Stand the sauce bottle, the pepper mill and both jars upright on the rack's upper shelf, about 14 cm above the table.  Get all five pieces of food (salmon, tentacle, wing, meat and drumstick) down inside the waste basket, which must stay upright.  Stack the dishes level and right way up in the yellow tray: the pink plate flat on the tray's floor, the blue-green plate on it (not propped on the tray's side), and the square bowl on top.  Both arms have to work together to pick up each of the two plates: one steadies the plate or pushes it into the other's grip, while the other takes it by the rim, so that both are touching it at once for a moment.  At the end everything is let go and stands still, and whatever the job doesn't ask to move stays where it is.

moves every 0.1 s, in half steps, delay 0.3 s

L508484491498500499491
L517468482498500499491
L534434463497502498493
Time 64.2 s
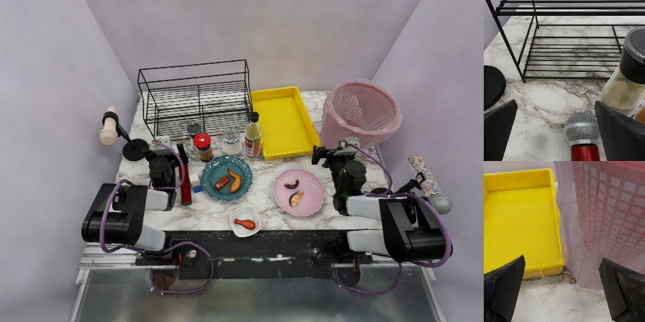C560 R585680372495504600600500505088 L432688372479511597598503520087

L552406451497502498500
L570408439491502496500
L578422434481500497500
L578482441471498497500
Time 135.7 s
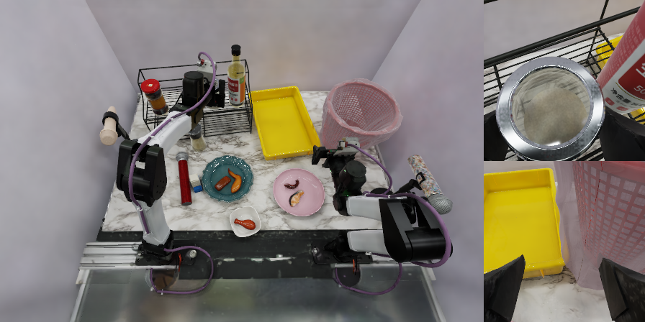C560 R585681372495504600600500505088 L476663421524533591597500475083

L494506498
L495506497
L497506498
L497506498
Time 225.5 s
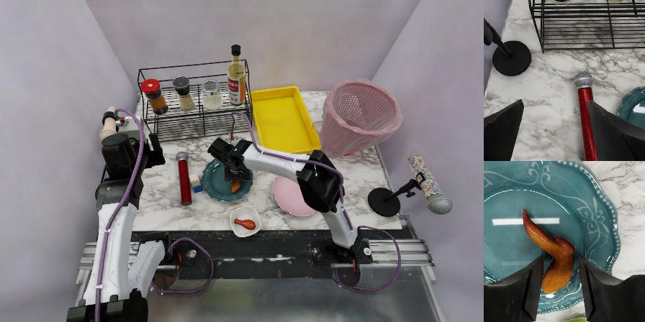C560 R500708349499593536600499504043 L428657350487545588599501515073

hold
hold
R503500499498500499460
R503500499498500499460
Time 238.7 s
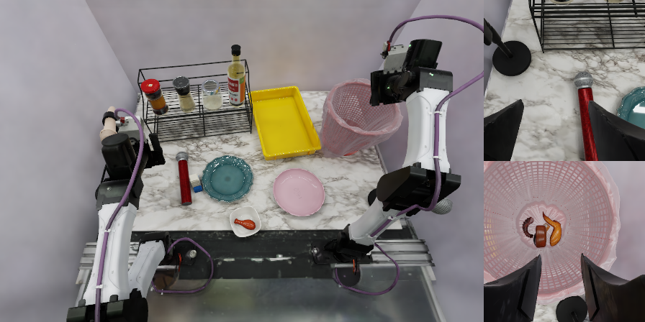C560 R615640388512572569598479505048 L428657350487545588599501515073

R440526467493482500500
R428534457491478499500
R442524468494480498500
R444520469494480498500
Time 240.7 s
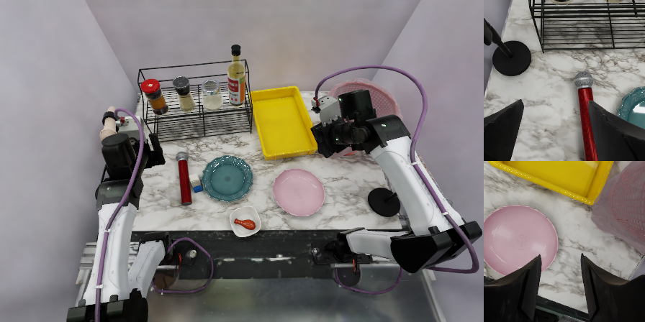C560 R569656353481583553583484554048 L428657350487545588599501515073

R455540463490492493500
R440546453488488492500
R453538466490492493500
R453536469492494494500
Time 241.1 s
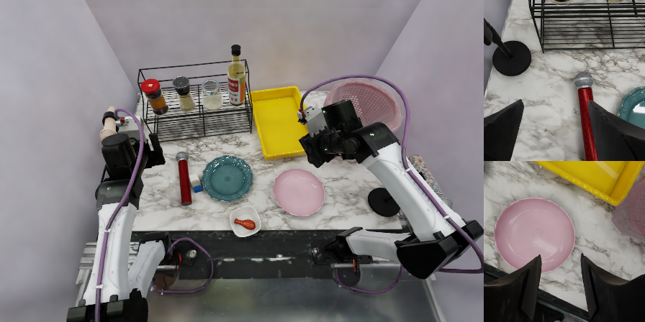C560 R561660345477585548578486561048 L428657350487545588599501515073

R455540467492494494500
R440548457490488493500
R451538469493492496500
R448536473495494497500
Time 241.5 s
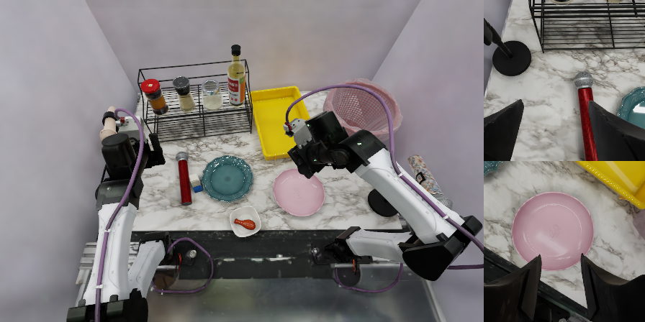C560 R553664338475587542572488568048 L428657350487545588599501515073

R445540475495494497500
R431548463493488496500
R443544477494492494500
R443548477494492494500
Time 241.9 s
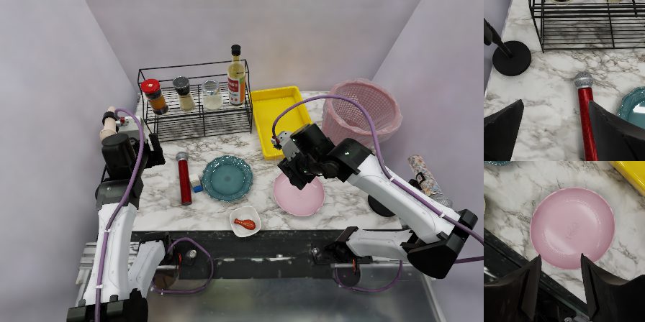C560 R545668330472589536566491575048 L428657350487545588599501515073

R440550474494492494500
R428554464494488494500
R440546474494492494500
R442548475494492494500
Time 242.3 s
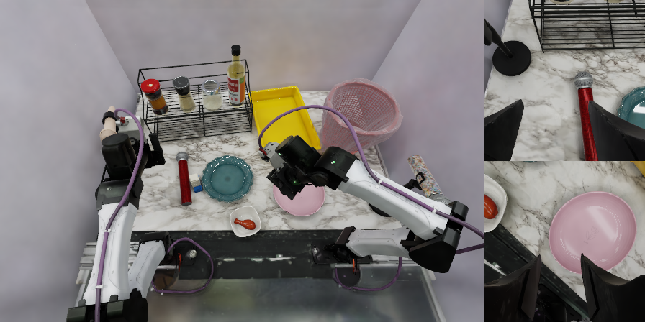C560 R537672324469590530559493580048 L428657350487545588599501515073

R440548472496492495500
R429554459494488494500
R440550467494490494500
R442550471494492494500
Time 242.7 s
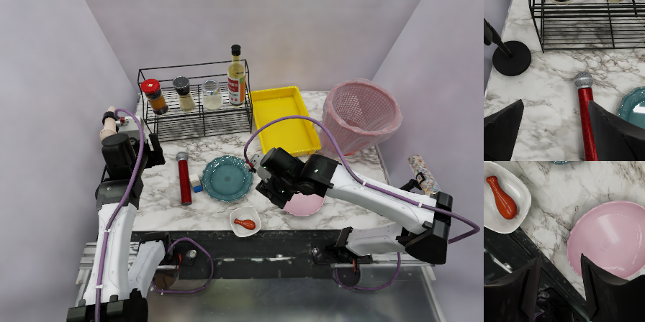C560 R529676318468591525552495585048 L428657350487545588599501515073

R445546475495492497500
R439544469495490497500
R442542468495490497500
R454534479497494498500
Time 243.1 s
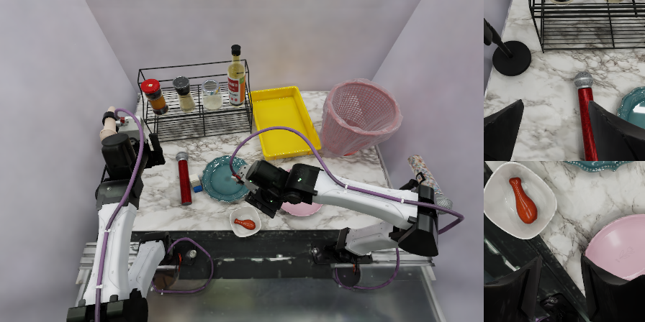C560 R522681311468593520546497589048 L428657350487545588599501515073

R457526485
R458520487499496502500
R458522487
R460522488497496501500
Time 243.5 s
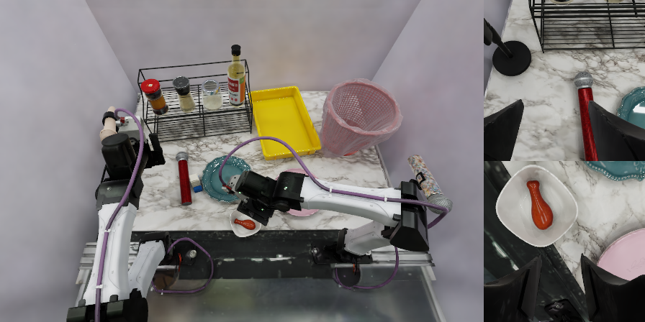C560 R517686307469594517541497591048 L428657350487545588599501515073

R462520489
R462518489497496501500
R462516489
R463514490
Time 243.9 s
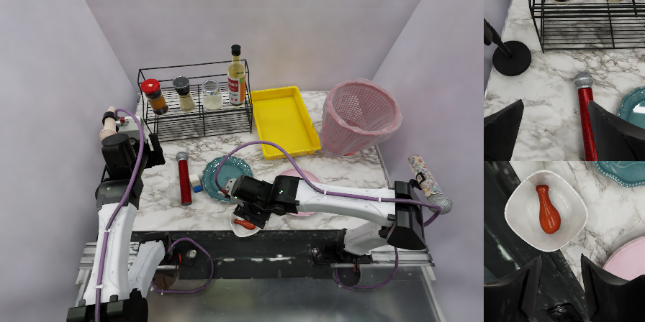C560 R515688305468594515539498592048 L428657350487545588599501515073

R465510495
R468506498
R471506500
R471506500
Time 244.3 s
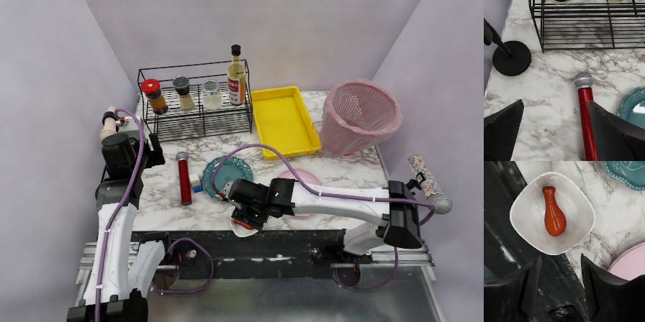C560 R513689304469594514538499593048 L428657350487545588599501515073

R473506501
R474506499
R477506499
R486504500
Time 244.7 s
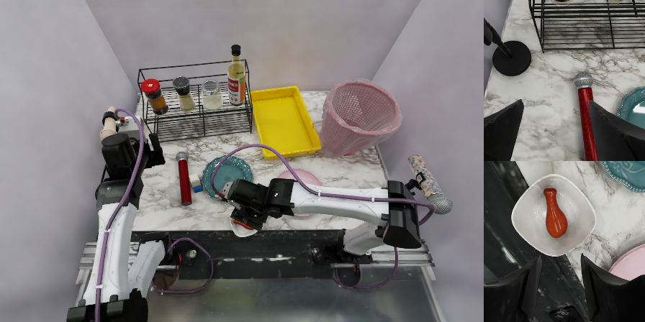C560 R513689304469594514538499593048 L428657350487545588599501515073

R493500500
hold
hold
hold
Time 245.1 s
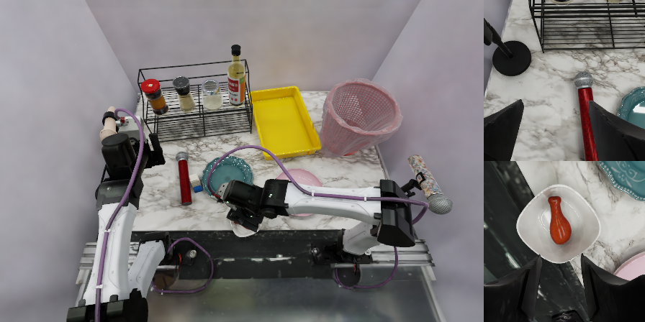C560 R510690303468594514538499593048 L428657350487545588599501515073

hold
R501522503
R501542503
R499564502
R506582502
R512584501497498493500
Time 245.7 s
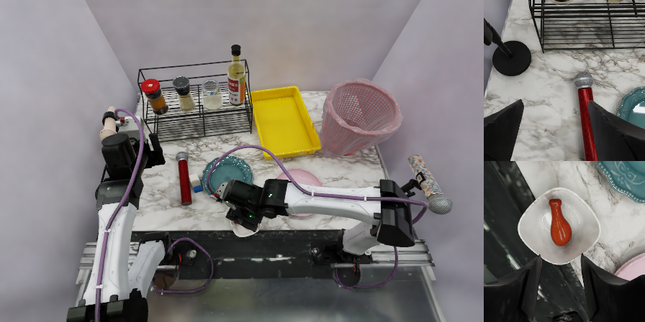C560 R508690304466593514538500593048 L428657350487545588599501515073

R509570501
R508548503
R509540501
R512540501
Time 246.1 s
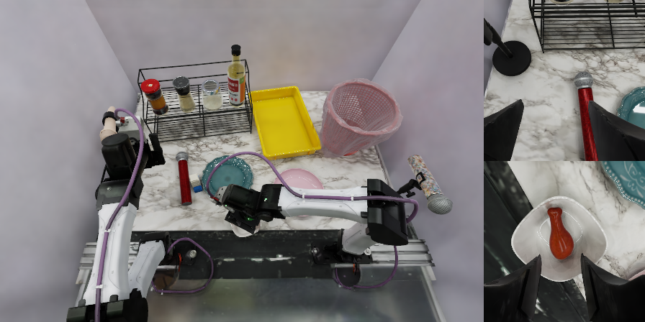C560 R508700304468594514538499593048 L428657350487545588599501515073

R517544499
R520546499497500493500
R520544499497498493500
R520540499499498494500
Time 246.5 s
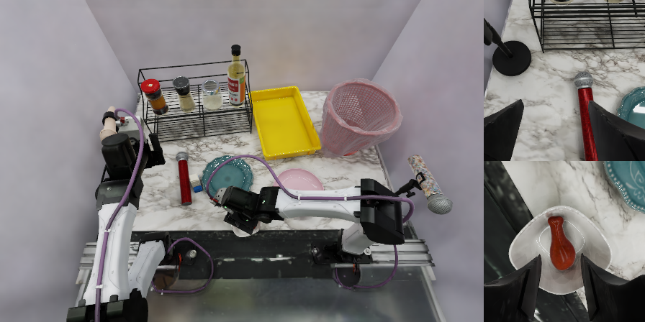C560 R506703304466593514538500593048 L428657350487545588599501515073

R520540499
R522534500499500494500
R522528500497500493500
R522524500497500493500
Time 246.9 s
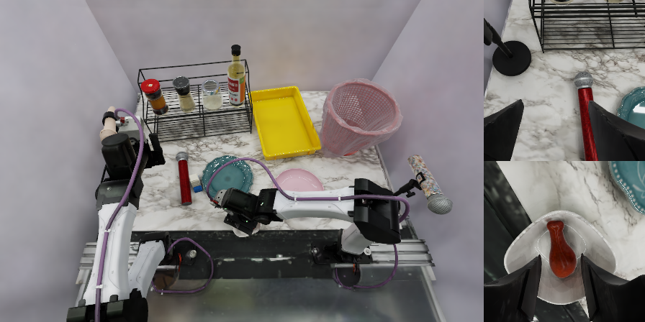C560 R506706304466593514538500593048 L428657350487545588599501515073

R524522500497498493500
R524522500497498493500
R524522500498500492500
R523520498498498492500
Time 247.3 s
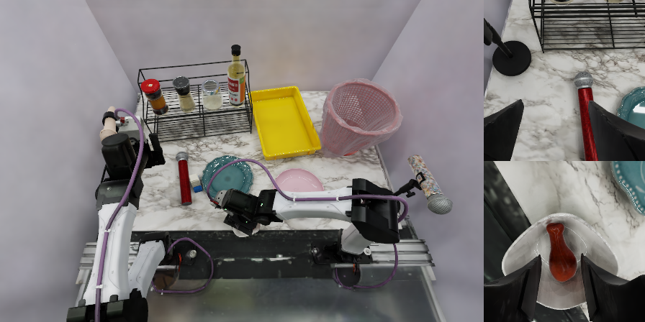C560 R506707304465593514538500593048 L428657350487545588599501515073

R514512500
R510506499
R507502500
R506502499
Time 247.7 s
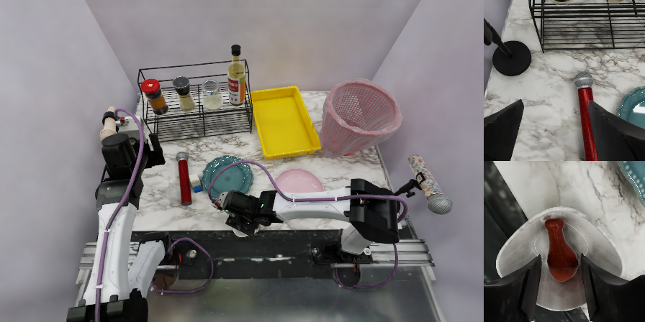C560 R508709303467594513537500593048 L428657350487545588599501515073

hold
hold
hold
R503500499500500500460
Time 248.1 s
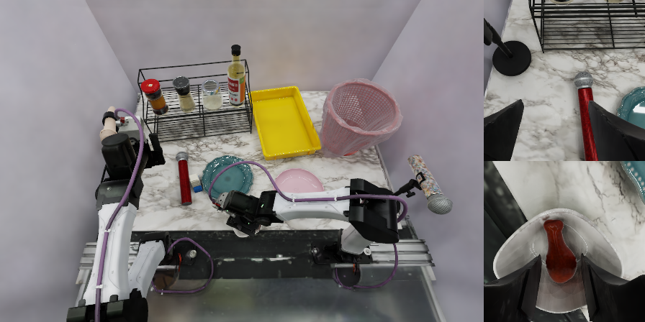C560 R509709303468594513537500593048 L428657350487545588599501515073

R503500499500500500460
R503500499500500500461
R500500500500502500468
R500500500500502500468
R500500500500500500468
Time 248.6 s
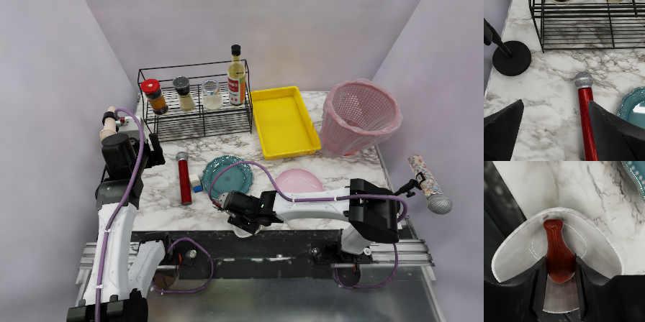C560 R509709303468594513536500593032 L428657350487545588599501515073

R500478500
R500456500
R502412501
R499370504501502503490
R510342528505512511490
R531336550507522514490
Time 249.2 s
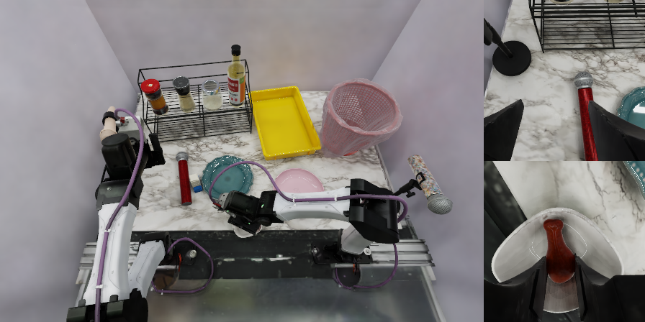C560 R511709303471595512536499593032 L428657350487545588599501515073

R560374562508528510490
R571408562507530507490
R566432559507530504490
R546450543507522504490
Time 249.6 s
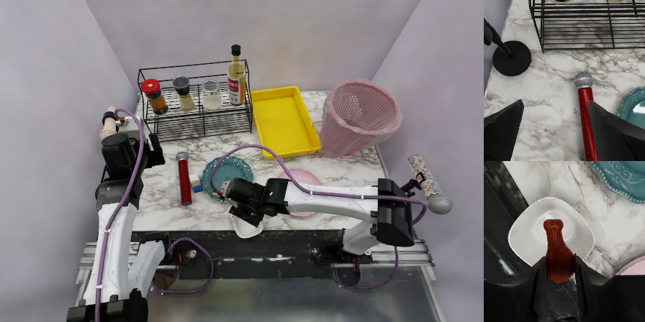C560 R513689309467593516543500590032 L428657350487545588599501515073

R544450546508522506490
R546448550512524508490
R555440561512528511490
R544446553512522511490
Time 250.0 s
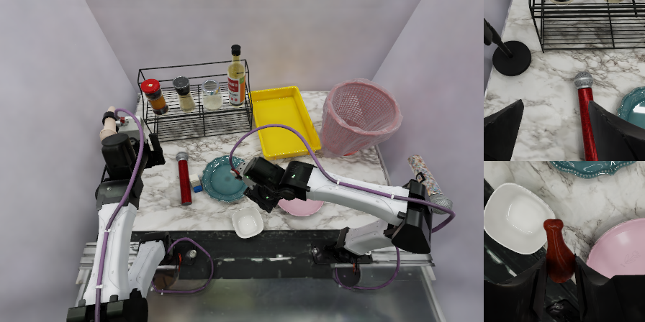C560 R523683316469593521555500583032 L428657350487545588599501515073

R545446552513522509490
R545448552513520506490
R554444560512524508490
R543444555513520509490
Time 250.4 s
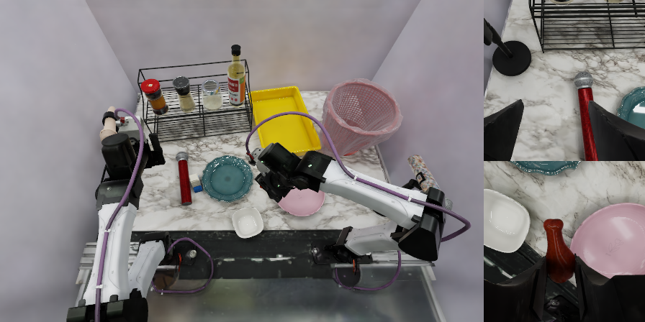C560 R531677324469591528566500575032 L428657350487545588599501515073

R540436556515520510490
R535430555517518511490
R546426564517522511490
R538434554515518513490
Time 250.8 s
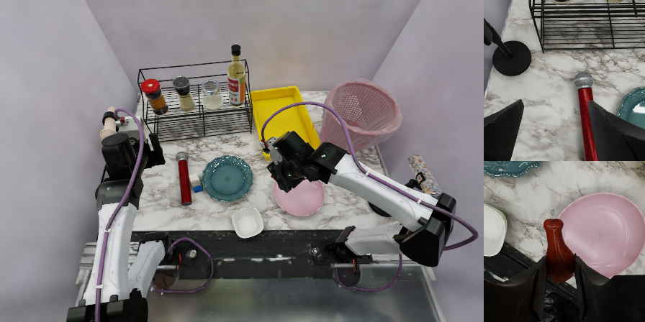C560 R540675331473591533575499566032 L428657350487545588599501515073

R539434553515518513490
R538432552517518511490
R545426562515520513490
R534432554517516511490
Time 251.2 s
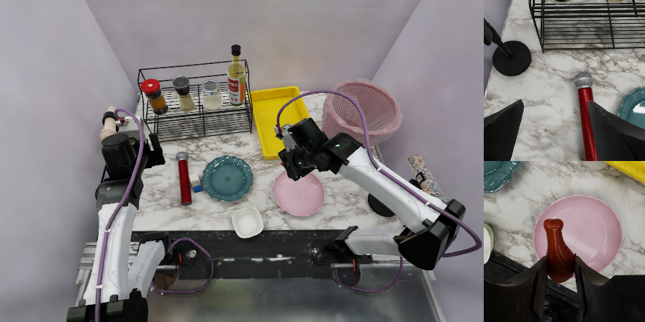C560 R548670339476589539583498556032 L428657350487545588599501515073

R534436554515516510490
R535440552513516509490
R544434563514520512490
R537442556513518509490
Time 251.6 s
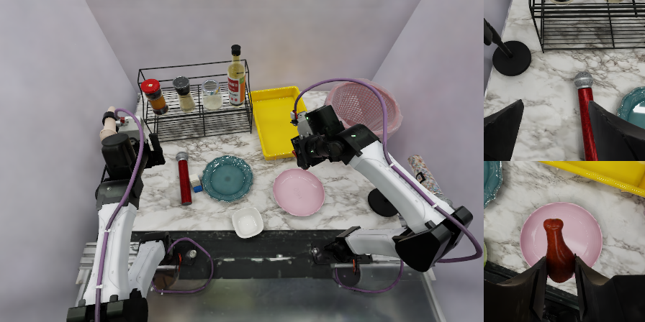C560 R556664347478586546589499546032 L428657350487545588599501515073

R537444556512518508490
R535446555512516508490
R545438566513520509490
R539446557513518509490
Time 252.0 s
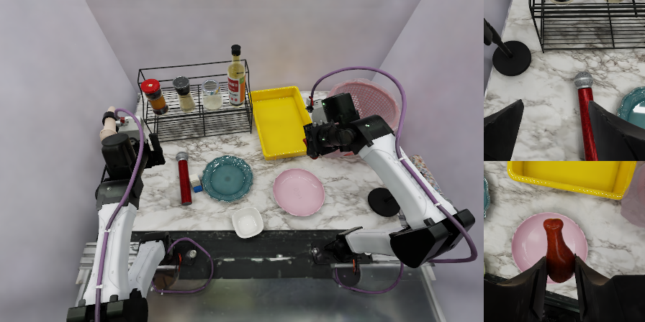C560 R563659354481584551594500535032 L428657350487545588599501515073

R538444554513518509490
R537444556513518509490
R545436566515522510490
R537444556514518507490
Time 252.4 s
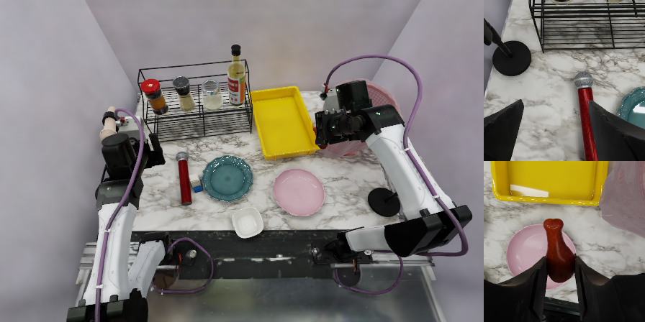C560 R571655362485583554597502523032 L428657350487545588599501515073

R540448556514520507490
R541450557513522509490
R551444568515526510490
R542452559513522509490
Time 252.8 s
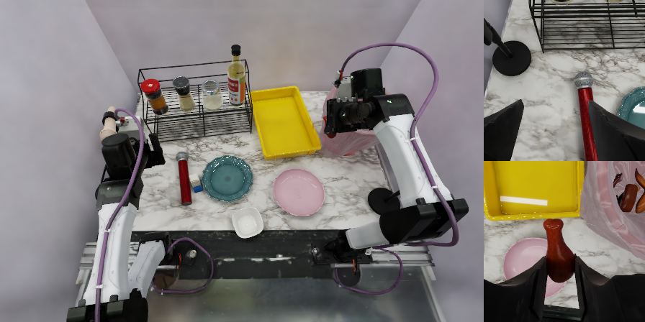C560 R579650369490581558599503513032 L428657350487545588599501515073

R542456559513522509490
R542460559515524510490
R554456570517528511490
R545460559515524510490
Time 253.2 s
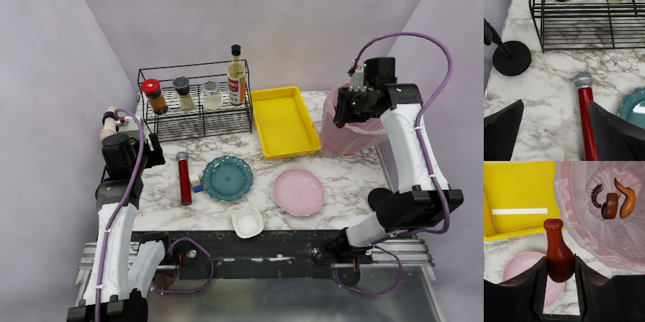C560 R587647377495579561600505502032 L428657350487545588599501515073

R549464564518526509490
R546466567518526509490
R555464576520530509490
R545462569520524506490
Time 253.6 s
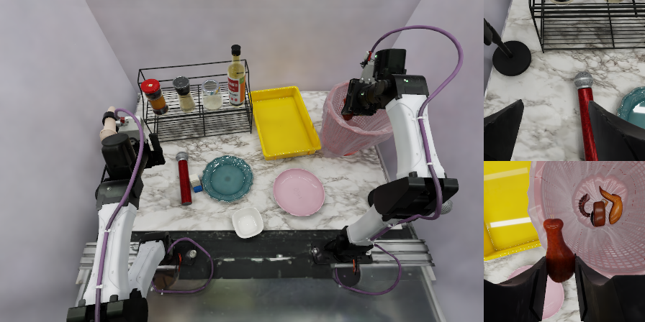C560 R596646384500578562599508489032 L428657350487545588599501515073

R553474569520528506490
R553480572519530508490
R561480582520534509490
R554506574516530508490
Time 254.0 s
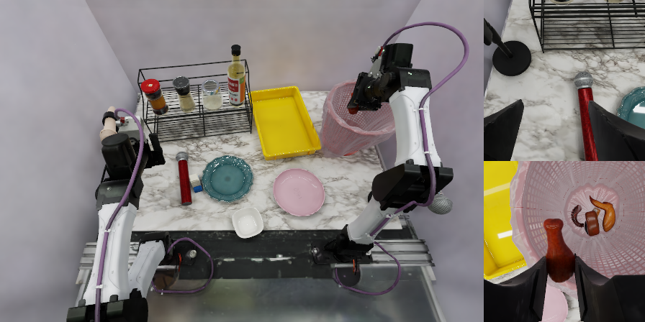C560 R603647391504578562597512478032 L428657350487545588599501515073

R542530559511528509490
R524534543508520510490
R510548531505516511490
R505562528502512511490
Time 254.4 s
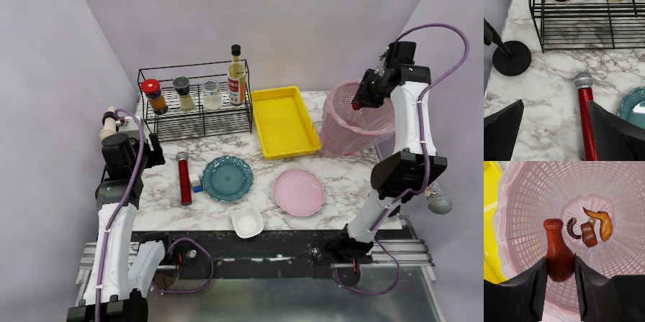C560 R610652399508578562592517466032 L428657350487545588599501515073

R500562524502510511490
R500560524502510511490
R498558528504508512490
R497552529504506512490
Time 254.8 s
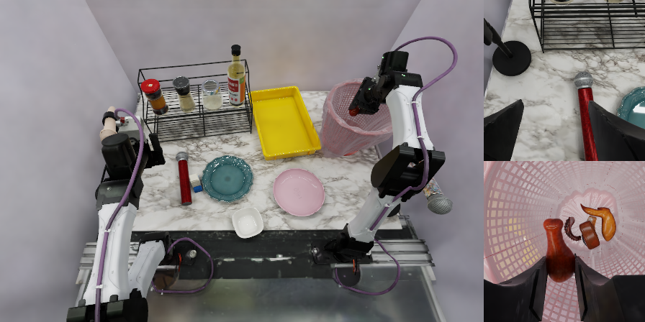C560 R610664399508583556589519460032 L428657350487545588599501515073

R497564527500506514490
R495570526500506514490
R493562524501506513490
R492562523500506514490
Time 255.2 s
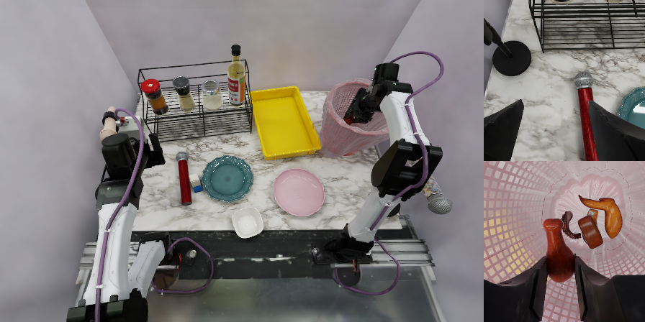C560 R610675399505586552587522456032 L428657350487545588599501515073

R494554527503506514490
R495548526504506512490
R497542522503506509490
R496534524503504509490
